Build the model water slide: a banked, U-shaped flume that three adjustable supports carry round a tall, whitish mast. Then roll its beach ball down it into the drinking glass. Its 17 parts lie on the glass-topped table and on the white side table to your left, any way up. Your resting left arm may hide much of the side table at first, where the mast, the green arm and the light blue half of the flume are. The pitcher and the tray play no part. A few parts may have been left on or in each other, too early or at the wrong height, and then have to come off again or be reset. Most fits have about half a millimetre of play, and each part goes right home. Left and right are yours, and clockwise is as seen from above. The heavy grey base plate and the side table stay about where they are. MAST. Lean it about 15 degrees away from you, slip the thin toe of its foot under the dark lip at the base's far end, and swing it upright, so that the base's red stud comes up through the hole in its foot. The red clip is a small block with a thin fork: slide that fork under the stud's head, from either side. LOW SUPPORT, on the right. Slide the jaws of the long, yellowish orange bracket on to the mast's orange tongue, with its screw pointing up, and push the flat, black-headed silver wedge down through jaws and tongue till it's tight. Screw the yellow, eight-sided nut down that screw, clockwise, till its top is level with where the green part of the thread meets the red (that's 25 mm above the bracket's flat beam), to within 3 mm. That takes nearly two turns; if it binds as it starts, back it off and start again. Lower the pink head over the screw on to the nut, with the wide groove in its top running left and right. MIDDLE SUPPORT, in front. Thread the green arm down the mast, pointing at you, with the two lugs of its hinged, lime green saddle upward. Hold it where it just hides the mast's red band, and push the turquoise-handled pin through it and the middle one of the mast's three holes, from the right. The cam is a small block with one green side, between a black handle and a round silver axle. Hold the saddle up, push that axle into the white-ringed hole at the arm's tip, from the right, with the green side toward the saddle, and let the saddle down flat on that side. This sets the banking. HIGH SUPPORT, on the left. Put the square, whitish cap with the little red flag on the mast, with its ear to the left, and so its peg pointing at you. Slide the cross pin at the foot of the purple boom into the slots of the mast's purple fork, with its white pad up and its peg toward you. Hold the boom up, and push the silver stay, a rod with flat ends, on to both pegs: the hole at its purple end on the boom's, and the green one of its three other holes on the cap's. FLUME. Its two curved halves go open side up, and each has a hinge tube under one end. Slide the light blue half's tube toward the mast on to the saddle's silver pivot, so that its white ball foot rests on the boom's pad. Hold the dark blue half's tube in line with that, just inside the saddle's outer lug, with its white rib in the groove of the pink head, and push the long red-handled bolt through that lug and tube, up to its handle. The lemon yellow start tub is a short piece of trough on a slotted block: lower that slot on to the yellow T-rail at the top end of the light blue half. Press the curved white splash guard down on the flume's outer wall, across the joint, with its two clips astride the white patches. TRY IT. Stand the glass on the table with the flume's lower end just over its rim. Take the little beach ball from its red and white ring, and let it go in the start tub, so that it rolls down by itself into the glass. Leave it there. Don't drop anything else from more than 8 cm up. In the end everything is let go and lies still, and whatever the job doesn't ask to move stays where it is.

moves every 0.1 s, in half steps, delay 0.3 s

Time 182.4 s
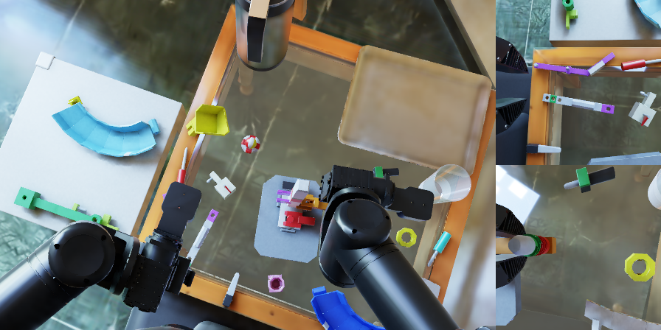C578 R540759283501600501482501402018e558652216 L463738255494600502593507465029e402650218

R496498502
R496500500
R496500497
R496500497
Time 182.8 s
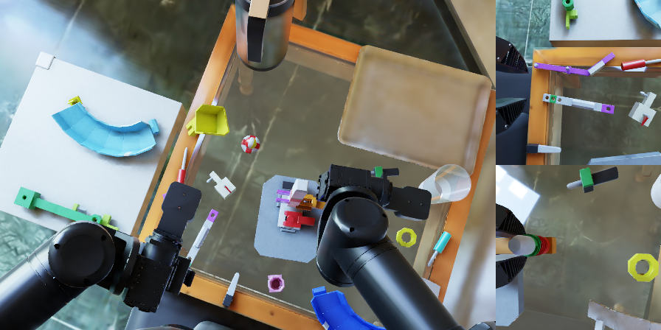C578 R539759284501600501482501402018e558652217 L463738255494600502593507465029e402650218

hold
hold
hold
hold
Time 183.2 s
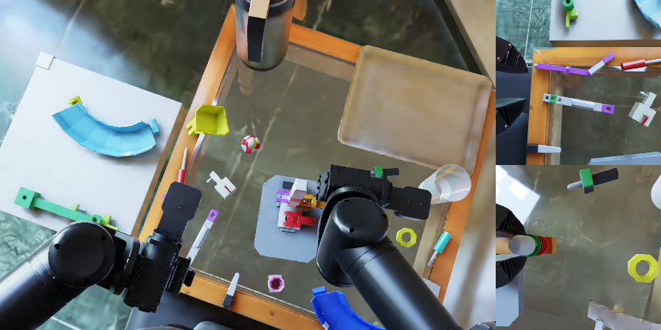C578 R539759284501600501482501402018e558652217 L463738255494600502593507465029e402650218

R498500496
R498500496
R498500496
hold
hold
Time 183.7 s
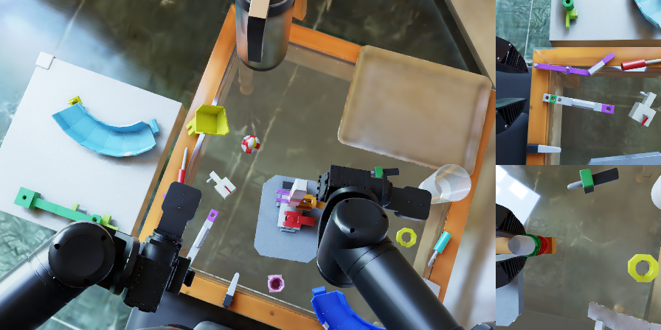C578 R539759283501600501482501402018e559652217 L463738255494600502593507465029e402650218

hold
R499500498498498501517
R499500498498498501517
R503500501500500500515
R511500503502502499506
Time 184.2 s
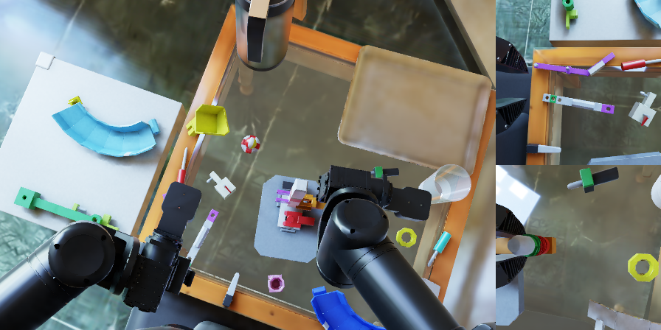C578 R539759283501600501483501402019e559652216 L463738255494600502593507465029e402650218

R508500503
R509502500
R509502500
R509500500
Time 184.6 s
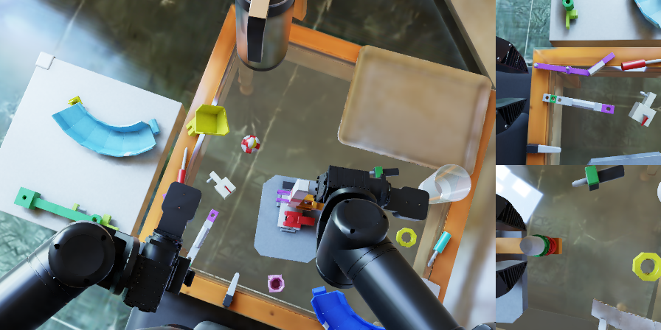C578 R538759283499600501483501401034e559652216 L463738255494600502593507465029e402650218

R504482500 L521518489501492493500
R502464499 L543536478501484488500
R497466499 L541534470497486490500
R497466499 L542534472496490493500
